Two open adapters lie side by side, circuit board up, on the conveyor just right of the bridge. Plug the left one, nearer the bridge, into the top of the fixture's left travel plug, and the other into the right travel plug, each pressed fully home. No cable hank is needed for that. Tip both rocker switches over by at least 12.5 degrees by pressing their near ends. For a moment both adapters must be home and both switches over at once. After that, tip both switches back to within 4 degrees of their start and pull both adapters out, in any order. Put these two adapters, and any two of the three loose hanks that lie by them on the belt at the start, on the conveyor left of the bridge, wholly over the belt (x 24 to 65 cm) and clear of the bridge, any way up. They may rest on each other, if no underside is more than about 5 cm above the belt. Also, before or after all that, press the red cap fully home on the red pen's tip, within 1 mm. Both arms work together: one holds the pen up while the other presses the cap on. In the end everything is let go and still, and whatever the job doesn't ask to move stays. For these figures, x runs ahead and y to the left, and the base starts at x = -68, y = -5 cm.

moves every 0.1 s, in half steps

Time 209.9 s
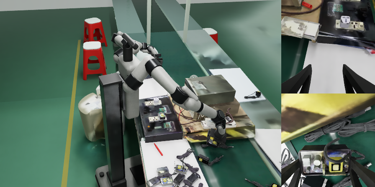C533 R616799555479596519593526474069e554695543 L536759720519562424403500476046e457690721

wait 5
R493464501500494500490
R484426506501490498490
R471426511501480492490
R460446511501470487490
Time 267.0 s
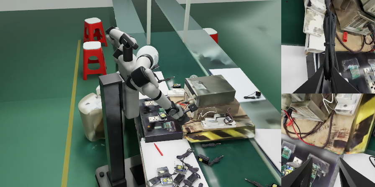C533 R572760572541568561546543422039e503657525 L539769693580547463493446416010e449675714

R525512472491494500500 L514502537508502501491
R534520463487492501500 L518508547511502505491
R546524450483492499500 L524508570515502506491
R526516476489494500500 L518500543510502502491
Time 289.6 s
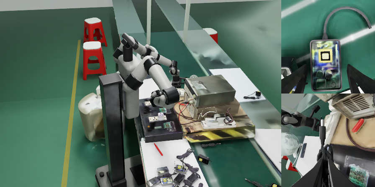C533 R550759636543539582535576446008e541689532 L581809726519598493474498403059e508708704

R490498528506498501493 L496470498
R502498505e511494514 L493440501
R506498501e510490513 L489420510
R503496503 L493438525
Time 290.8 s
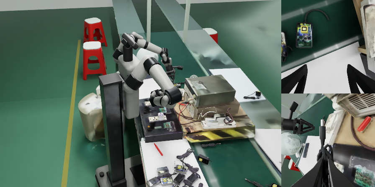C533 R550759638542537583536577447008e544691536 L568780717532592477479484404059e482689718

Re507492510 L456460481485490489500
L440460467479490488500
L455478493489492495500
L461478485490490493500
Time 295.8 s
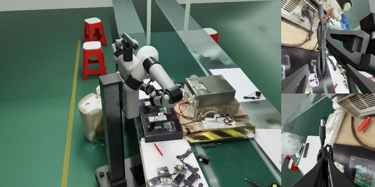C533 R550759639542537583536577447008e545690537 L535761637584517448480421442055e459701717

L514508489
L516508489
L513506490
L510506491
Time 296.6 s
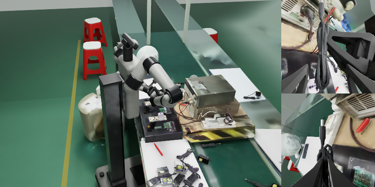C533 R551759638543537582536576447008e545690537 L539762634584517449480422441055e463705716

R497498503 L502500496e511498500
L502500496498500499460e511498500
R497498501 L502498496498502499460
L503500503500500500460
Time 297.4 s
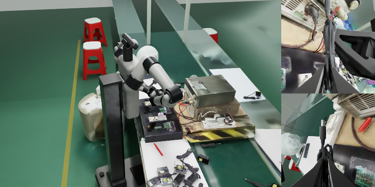C533 R550759639542537583536577447008e545690537 L539764635584519450483421441010e464705716

L501490492
L501492492
L501492492
L501492494
L501492494
L501492494
L501492494
L501492494
R500502500498500499533 L501494494
R500502500498500499533 L501492494
R503502499498500499526 L499498497
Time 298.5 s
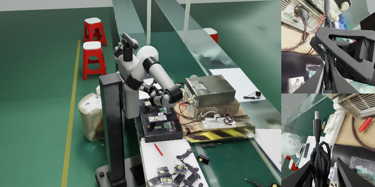C533 R550758639542537583536577447033e545690537 L540760632583515447478421443010e465706716

R503502497498500499507 L497520516504496506491
L495522515504496506491
L498512510
L499510508
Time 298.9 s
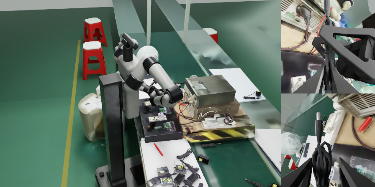C533 R550759639542537583536577447039e544689536 L540761632584516447479421442010e465706716

R488490473 L498506505
R476478450 L498504504
R468470438 L499504502
R484474447497498497500 L477496518
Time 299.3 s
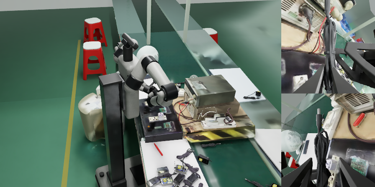C533 R545756629541539582536576446039e537682531 L539762633584517448480421442010e464704716

R492484453491496496500 L452490534
R498486455488494493500e423444466 L437484544
R498486475493496495500e445468476 L467484529
R504500471486496496500 L489490541505500498491
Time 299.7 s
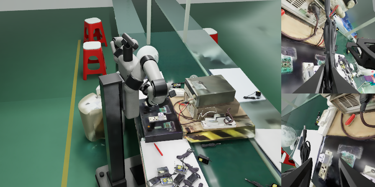C533 R544755622539544581540570442039e524672525 L529762640584519449482421442010e456694716

R501506468480490496500 L498492558509500500491
R508498466482490492500 L498498569513498501491
R508496471484490493500 L508500567514498502491
R506498472483490495500 L518502564514500504491
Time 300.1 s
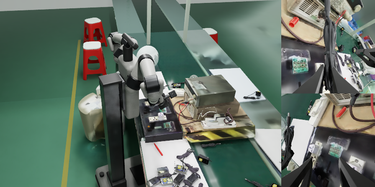C533 R544758615534555576546560435039e515666524 L529763652584525451485425436010e451685715

R508498471482490492500 L524504574514500504491
R508494482488492493500 L517500551511500500491
R508496482487492494500 L513504549510500502491
R506498476485490494500 L516506557511500505491
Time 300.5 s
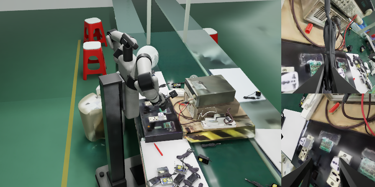C533 R544759609531563571553551432039e508663524 L532765663583532454488429430010e449680714

R507498470482490492500 L524506576516498503491
R505496483489492495500 L517500551511500500491
R507496484489492495500 L512502547508502501491
R503500477485490494500 L516504557511500505491
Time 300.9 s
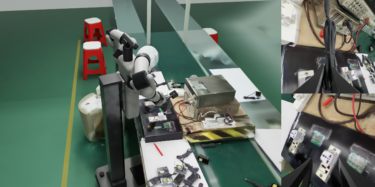C533 R545760604529570566558542430039e502661524 L535766675582537457491435425010e449677713

R504500471482488492500 L524506576515498505491
R505496483487492494500 L518500549510500502491
R507496484487492494500 L516502548510500502491
R503500479485490495500 L517506556512500503491
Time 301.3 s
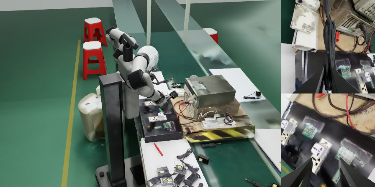C533 R545761599527576559564532430039e498660524 L538768687581544462494441419010e449675713

R504504471481490494500 L524506574514500504491
R504500482487492494500 L517500545508500501491
R504500482487492494500 L520500539508502501491
R503502477484490493500 L522506549511502505491
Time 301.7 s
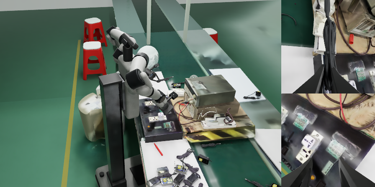C533 R545763593526582552569522431039e496659524 L540771699580550467497447415010e450675714

R503504473481488494500 L528506571514500504491
R505500485487492494500 L523500543509500500491
R505500485487492494500 L521508537508500501491
R501506478483490495500 L526512546511502505492
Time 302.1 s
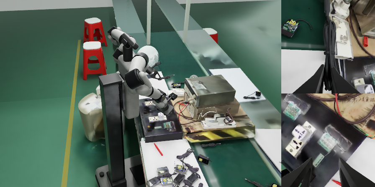C533 R545764588525586544574512434039e495659524 L543773710579554472499454411010e452676715

R501508472479488493500 L530514566513500506491
R503502484487492494500 L523508538507500503492
R501502487491490496500 L522514534507500503492
R499506482489486495500 L527520547511500505492
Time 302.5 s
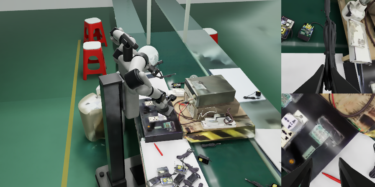C533 R545766584525590536579502438039e494659524 L547775721578559477502461408010e456678716

R498510475488484497500 L535522565515500505492
R496506483494490499500 L520516533509502504492
R495510481495486502500 L519524526508502506492
R493512477495480502500 L526530540511502505492
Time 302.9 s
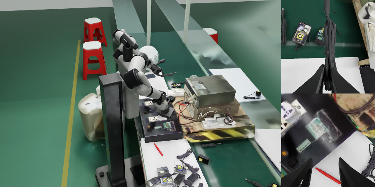C533 R545768580522591534585498448039e493659524 L552779732576563483504469405010e460682718

R493514471494478499500 L534534557513500506492
R495508482497486501500 L525524528507502503492
R494510484499484502500 L524526524507502505492e519534506
R495512481497478501500 L530534537510502507492e525542507
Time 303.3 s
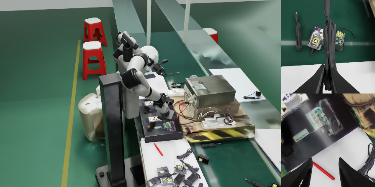C533 R544770575517593533591497459039e491659524 L557783742574566488506476403010e465688719

R494514473496478500500 L531540553515500506492
R493508486499486502500 L517536525508500506492
R491510485499484502500 L522536520507502505492
R491516481497480501500 L533532539511502505492
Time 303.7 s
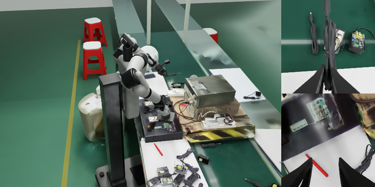C533 R544772571514593533596496471039e491659524 L561789752572569496508485401010e471695719

R487520475495478502500 L538536552513500506492
R486514487497484503500 L528528521507502505492
R487512490499482502500e519492502 L528532517505502504492
R487516485499478502500e525492502 L530536535508502506492
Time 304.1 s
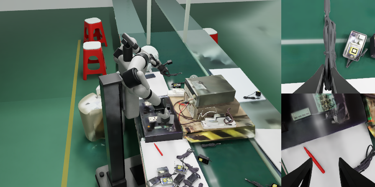C533 R542775567510594532599495484039e493658525 L566794762569572502510493401010e480702718

R487522475494476504500 L536540548512500507492
R488516484496484505500 L529530519507502505492
R489518486497476503500 L526542501502504501492
R487524475496466500500 L521556507502504501492
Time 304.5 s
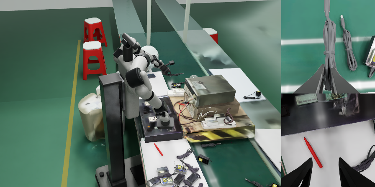C533 R540779562505596529600495499039e496658525 L570800771568573508511501401010e490709714

R483532464492462503496 L512570503
R480532465494462504500 L512576477
R479532469494460504500 L513558466495504502492e522544479
R480532467492460503500 L507540470495504502492
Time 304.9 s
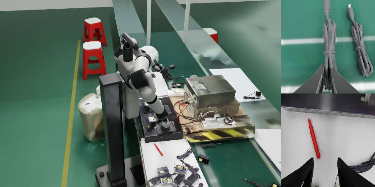C533 R538785554498597523597496526035e503660524 L572810770567574508511501401010e499718709

R477540472494462504500e555512500 L502518486
R478546475494466504500e564520499 L502506495
R486560487497480503500 L504502491500502500521
R486570503500492504500 L504504491500502500521
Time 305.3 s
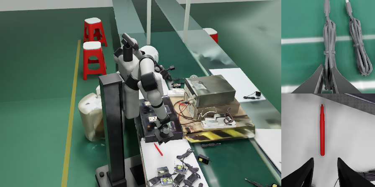C533 R535795549493598518590498543035e514664524 L571812769567574507510500400020e499720709

R490572509 L503500497500500500518
R491542511 L501482492498502499500
R495516507 L487476494499502502500
R503500503 L476442514
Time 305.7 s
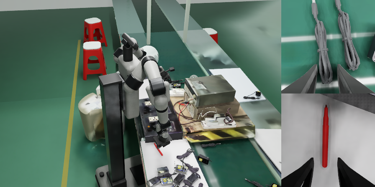C533 R533803550491598519590500544035e523671525 L570812765566575504508498400030e498716709

R505498504 L468418523506496496500
R504498502 L474436519503496497500e440444537
R503498503 L474444510504508500500
L471450487507520505500
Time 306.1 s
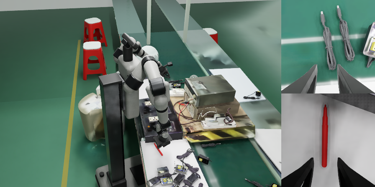C533 R534803550491598519590500544035e523671524 L565801765566575503505500400030e489705715

L477456464506532507500
L485454469508534506500
L487460464508538506500
L489466456507540505500
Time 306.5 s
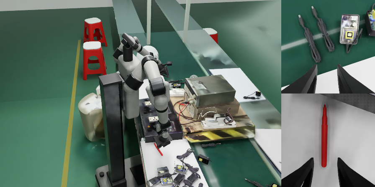C533 R534803550491598519590500544035e523671524 L562794757562578491480504402030e483696717

L489468456506540507500
L487466459506538507500
L488464458507538505500
L486466457508538506500
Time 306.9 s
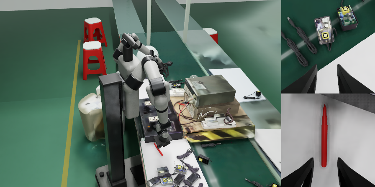C533 R534803550491598519590500544035e523671524 L559788748553582478454506411030e480689717

L486468457508540508500
L489466456506540507500
L489464456506538507500e482472501
L487466455506538507500e482474501
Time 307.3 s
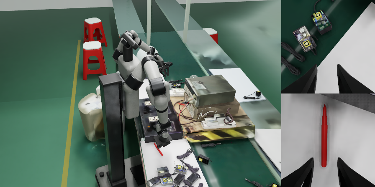C533 R534803550491598519590500544035e523671524 L557782738542585468431507428030e478684717

L488480477503522503500
L489484480503520503500
L485486474504524506500
L489482469504524506500
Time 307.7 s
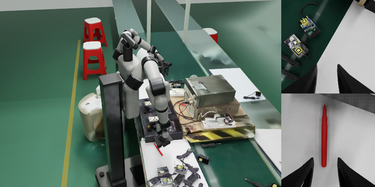C533 R534803550491598519590500544035e523671525 L555779734534587465421506439030e477681716

L496484483504514502500
L496490485501512503500
L489494484500514504500
L492492483501514503500
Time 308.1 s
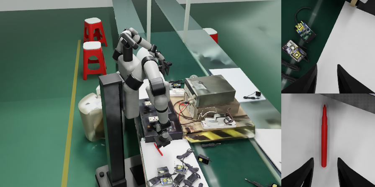C533 R534803550491598519590500544035e523671525 L554777732530588464416506446030e477679716

L495492482502514501500
L495494482501514503500
L492494483502512505500
L493494486501510503500
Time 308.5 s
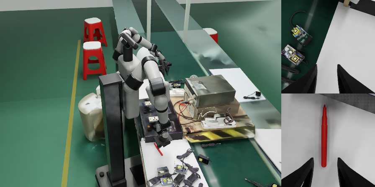C533 R534803550491598519590500544035e523671525 L554776729525589463412506453030e477678716

L496496489500506500500
L495500496
L498502495
L497502497
L497502497
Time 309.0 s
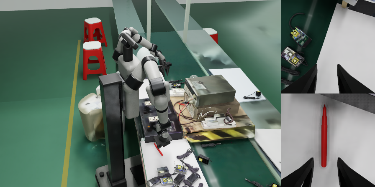C533 R534803550491598519590500544035e523671525 L553775728525589462411506454030e477677716

hold
hold
hold
L495492482503516503500
L490484463506532507500
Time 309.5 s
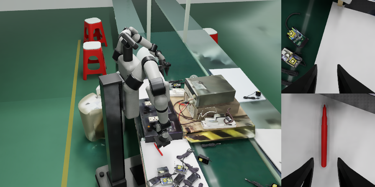C533 R534803550491598519590500544035e523671525 L551775726520590462408504461030e477677715

L495476452506540507500
L500476450506540507500
L498482451507538505500
L498484449508538501500
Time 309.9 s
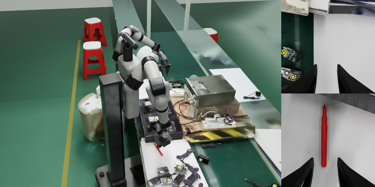C533 R534803550491598519590500544035e523671525 L550771718508592463401502484030e478674714

L498486451511536494500
L499486452511536490500
L501488452513536486500
L501488457513534486500
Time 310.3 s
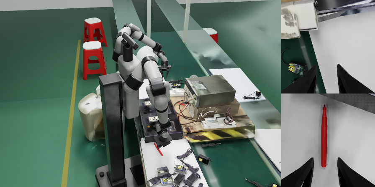C533 R534803550491598519590500544035e523671525 L549769708503595470401508514030e477669712

L503488453512534488500
L504490456512534488500
L503492453513536486500e495492498
L505496450511536485500e496494498
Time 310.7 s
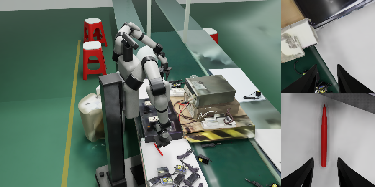C533 R534803550491598519590500544035e523671525 L548768698504597478409513539030e476667711

L506496450510534487500
L504496460512534488500
L506498452512536488500
L506498446510536487500
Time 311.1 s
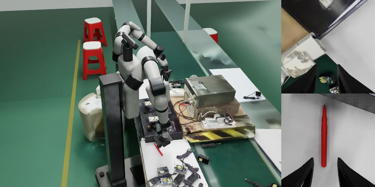C533 R534803550491598519590500544035e523671525 L549768690508599485423516561030e477665710

L509498449511536485500
L511498455513536486500
L513500455513534486500
L515500452512534488500
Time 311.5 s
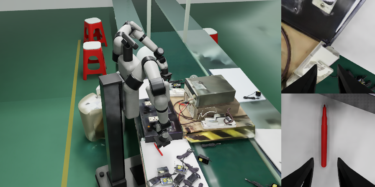C533 R534803550491598519590500544035e523671525 L550768682514599491442515580030e479664709

L516502453512536488500
L520502454511536485500
L520504454510536487500e523508497
L520506454512534488500
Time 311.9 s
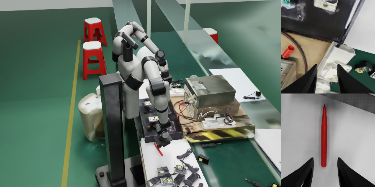C533 R534803550491598519590500544035e523671525 L553769675521598497465511593030e484664708

L523506453512534488500
L520510450511536490500
L523512453509536489500
L524512451509536489500
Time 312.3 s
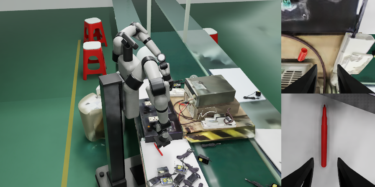C533 R534803550491598519590500544035e523671525 L557770668528596500487504599030e489665706

L523512453509536489505
L523514453509536489505
L525514454511536490500
L525514454511536490500
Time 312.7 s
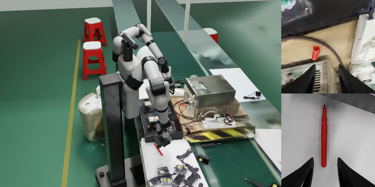C533 R534803550491598519590500544035e523671525 L562772660536593500512495599034e496666703

L526514455509536489500
L521518457510536491500
L517528470506522496500
L514534482500508500500
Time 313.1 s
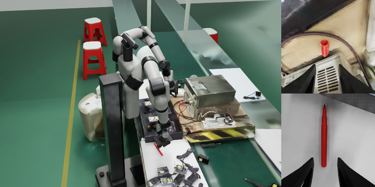C533 R534803550491598519590500544035e523671525 L568775654542591499533485593034e504668699

L511534490
L508528491
L507522488
L507518490498502499500
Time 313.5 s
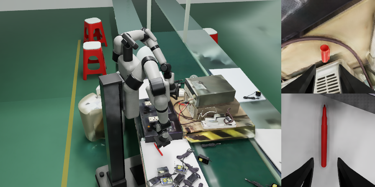C533 R534803550491598519590500544035e523671525 L570780653542591499533485593034e507672699

L507518490
L507518490
L506518492
L504514491
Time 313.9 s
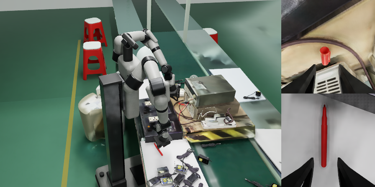C533 R534803550491598519590500544035e523671525 L571782653542591499534485593034e508674698

L501508492
L500504491
L501502494
L501502494
L501502494
L501502494
